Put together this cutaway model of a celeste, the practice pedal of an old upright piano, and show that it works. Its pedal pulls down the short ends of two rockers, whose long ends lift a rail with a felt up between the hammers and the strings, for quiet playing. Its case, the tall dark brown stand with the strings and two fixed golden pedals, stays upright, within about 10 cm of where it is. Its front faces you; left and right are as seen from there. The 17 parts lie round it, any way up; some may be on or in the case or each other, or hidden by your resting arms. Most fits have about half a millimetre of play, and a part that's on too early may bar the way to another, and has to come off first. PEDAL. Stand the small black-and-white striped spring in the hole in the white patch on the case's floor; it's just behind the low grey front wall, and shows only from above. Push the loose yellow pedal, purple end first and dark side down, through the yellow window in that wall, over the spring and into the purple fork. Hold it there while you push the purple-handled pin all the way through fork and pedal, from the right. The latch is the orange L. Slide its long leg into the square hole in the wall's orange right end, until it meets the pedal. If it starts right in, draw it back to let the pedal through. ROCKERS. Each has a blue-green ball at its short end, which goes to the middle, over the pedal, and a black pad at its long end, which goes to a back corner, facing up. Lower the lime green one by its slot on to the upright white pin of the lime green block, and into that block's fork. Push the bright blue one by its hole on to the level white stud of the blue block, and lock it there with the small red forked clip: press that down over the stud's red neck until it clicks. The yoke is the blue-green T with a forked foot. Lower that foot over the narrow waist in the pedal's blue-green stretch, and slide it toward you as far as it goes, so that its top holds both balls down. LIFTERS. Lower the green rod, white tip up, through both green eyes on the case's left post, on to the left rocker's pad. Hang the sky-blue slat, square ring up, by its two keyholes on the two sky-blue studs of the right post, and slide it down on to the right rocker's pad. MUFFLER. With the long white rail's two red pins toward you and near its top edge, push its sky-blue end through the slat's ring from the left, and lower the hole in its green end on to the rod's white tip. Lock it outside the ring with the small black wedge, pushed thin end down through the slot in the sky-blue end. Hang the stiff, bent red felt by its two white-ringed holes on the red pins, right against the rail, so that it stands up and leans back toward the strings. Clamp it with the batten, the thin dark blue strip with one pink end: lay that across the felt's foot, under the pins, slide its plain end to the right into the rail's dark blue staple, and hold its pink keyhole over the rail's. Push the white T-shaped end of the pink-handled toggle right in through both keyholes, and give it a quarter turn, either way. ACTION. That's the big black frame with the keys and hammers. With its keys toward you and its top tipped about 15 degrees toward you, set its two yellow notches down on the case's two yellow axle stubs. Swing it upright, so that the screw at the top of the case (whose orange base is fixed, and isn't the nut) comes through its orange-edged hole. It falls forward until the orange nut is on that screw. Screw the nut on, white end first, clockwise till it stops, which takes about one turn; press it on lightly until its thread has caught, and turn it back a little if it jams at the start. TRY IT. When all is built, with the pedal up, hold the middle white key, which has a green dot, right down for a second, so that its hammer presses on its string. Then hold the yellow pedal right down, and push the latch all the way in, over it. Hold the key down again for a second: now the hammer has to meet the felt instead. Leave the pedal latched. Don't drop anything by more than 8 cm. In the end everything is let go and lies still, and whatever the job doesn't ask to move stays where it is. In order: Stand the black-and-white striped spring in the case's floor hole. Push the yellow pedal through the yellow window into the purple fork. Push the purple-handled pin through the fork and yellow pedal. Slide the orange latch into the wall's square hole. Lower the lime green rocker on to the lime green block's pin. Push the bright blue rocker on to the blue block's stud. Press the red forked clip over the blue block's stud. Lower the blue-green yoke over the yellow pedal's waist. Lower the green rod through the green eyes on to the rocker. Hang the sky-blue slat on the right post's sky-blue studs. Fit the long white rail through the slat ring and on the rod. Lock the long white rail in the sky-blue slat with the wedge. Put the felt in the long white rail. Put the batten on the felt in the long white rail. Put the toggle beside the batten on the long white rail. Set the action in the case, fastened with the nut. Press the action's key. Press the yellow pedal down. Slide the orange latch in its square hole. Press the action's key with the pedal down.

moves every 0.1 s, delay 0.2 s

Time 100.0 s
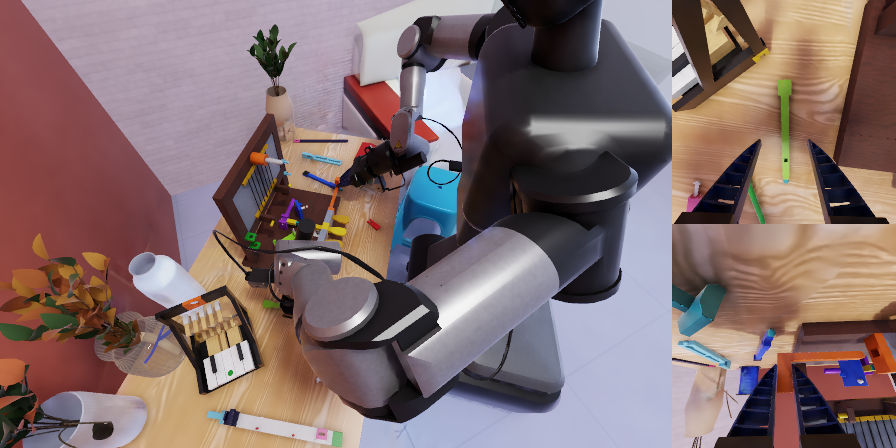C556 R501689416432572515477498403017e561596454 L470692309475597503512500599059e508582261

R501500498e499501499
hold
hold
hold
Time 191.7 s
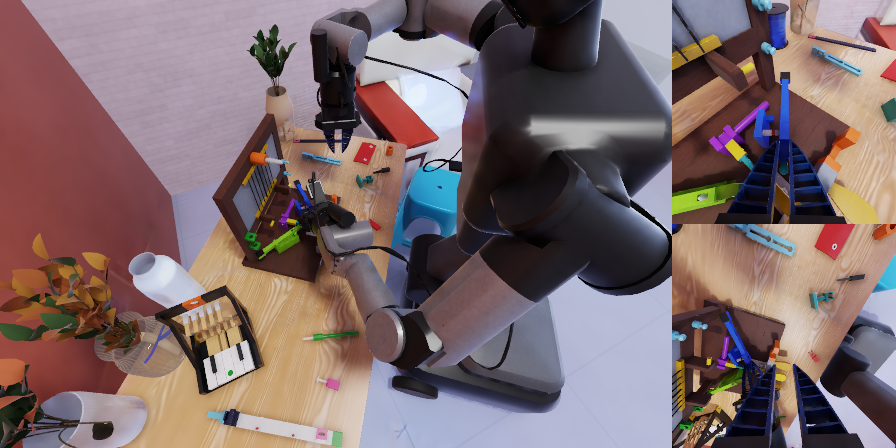C556 R503648410501600497599500510021e552571455 L480685384465558574590499543012e531626274

L497501498
L497500498
L497500498
L497500498
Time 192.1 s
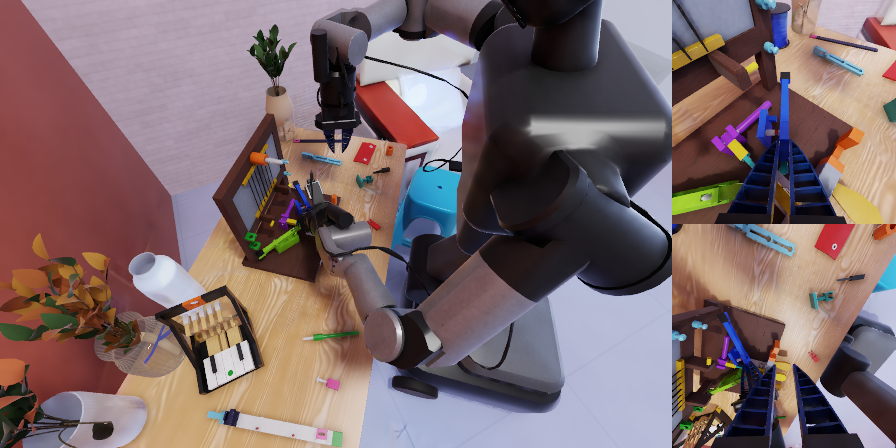C556 R503648410501600497599500510021e552571455 L479685383465558574590499543012e530625274

L496500498
L496500498
L497500498
hold
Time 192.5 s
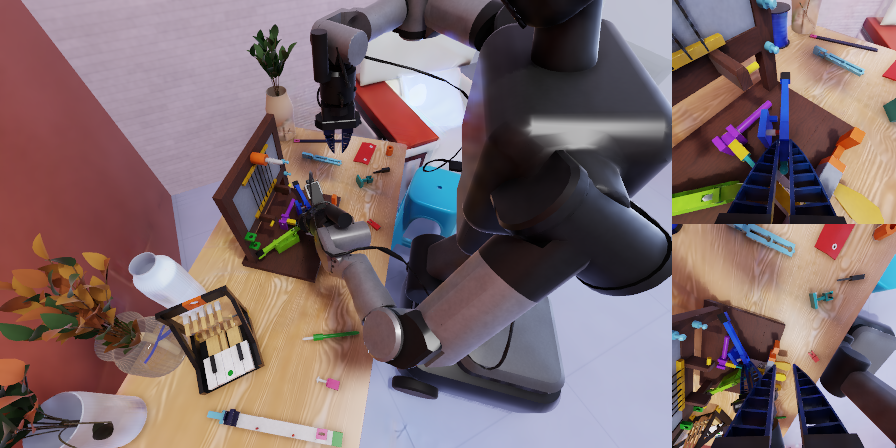C556 R503648410501600497599500510021e552571455 L479685383466558574590499543012e530625274

hold
hold
hold
hold
hold
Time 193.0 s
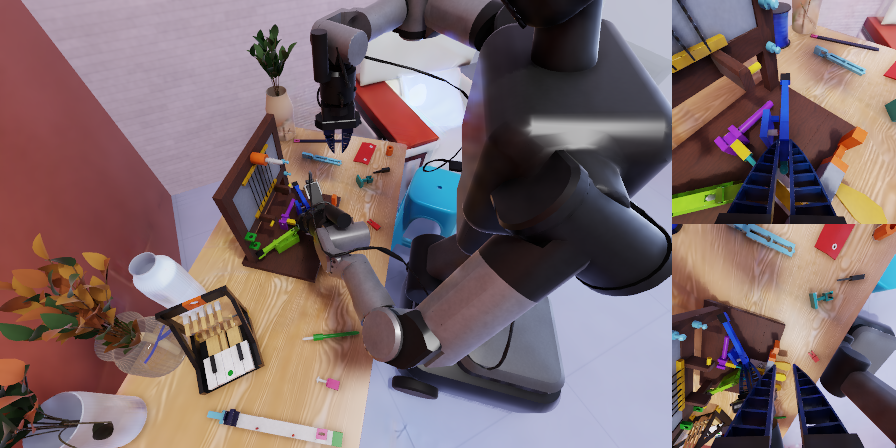C556 R503648410501600497599500510021e552571455 L478685383465558574590499543012e529625274

L498500499
L497500498501500501500
L497501498
L498501498
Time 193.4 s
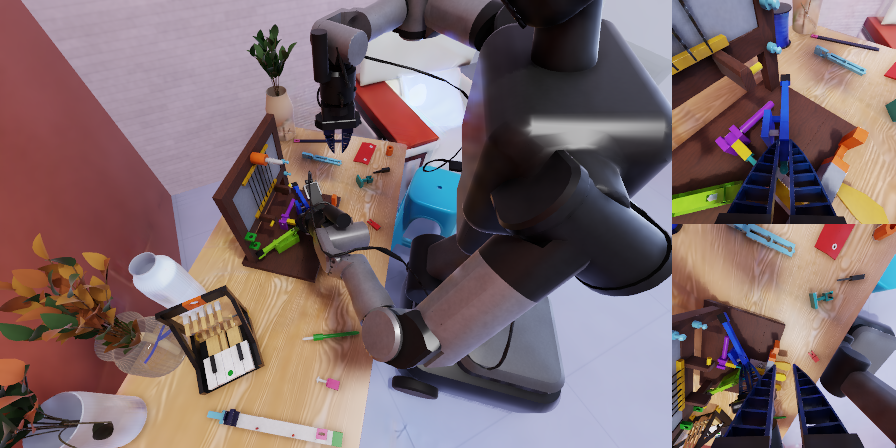C556 R503648410501600497599500510021e552571455 L478685383465557574590499543012e529625274

L497501498
L498501499
L497501498
L497501498
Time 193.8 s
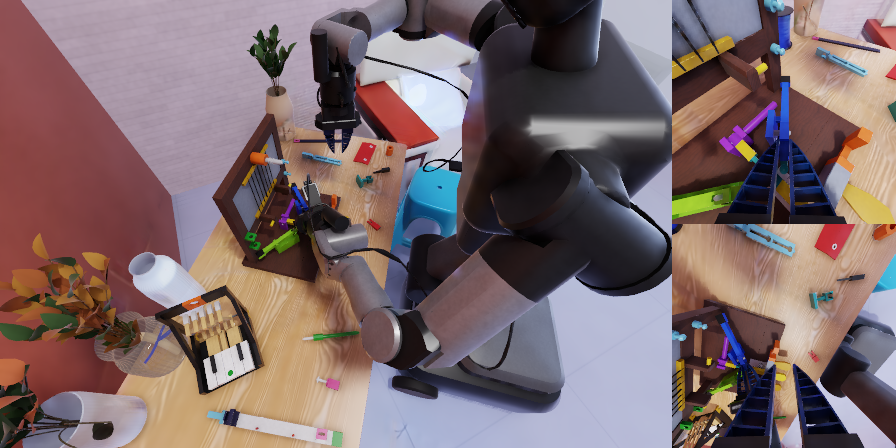C556 R503648410501600497599500510021e552571455 L476685382465556575590500543012e529624274

L498501499
L498501499501500500500
L498502499
L499502499
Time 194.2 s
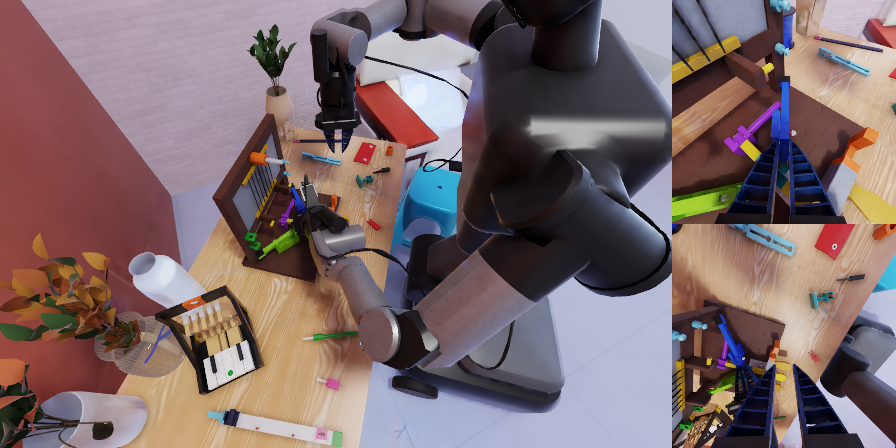C556 R503648410501600497599500510021e552571455 L475685381465557575590500543012e528623273

hold
hold
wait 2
L500501499500500500514
L500501499500500500508
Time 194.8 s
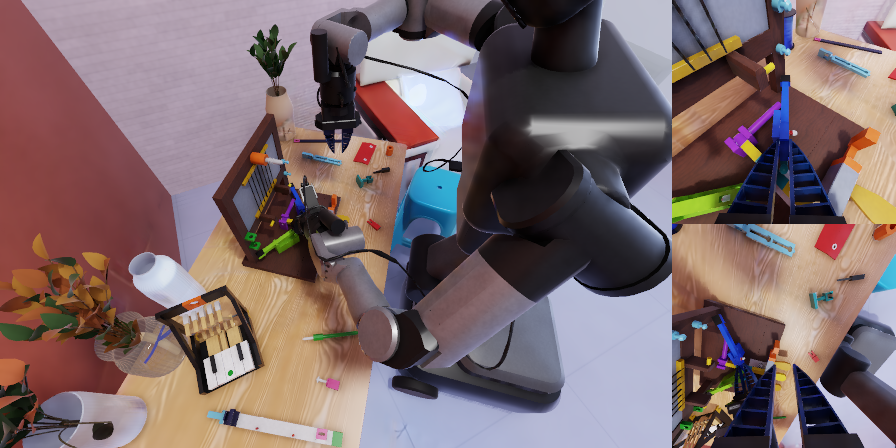C556 R503648410501600497599500510021e552571455 L475685381465556575590499543012e527623273

hold
L501499502
L501499502
hold
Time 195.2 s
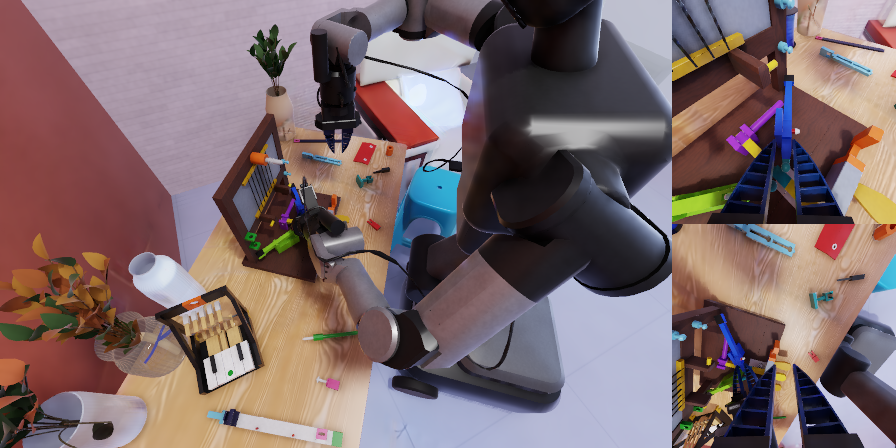C556 R503648410501600497599500510021e552571455 L474685381465556575590500543020e527623273

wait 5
L503496495e503500494
L508488483e506496479
L510482472e509492468
L508484475e508493473
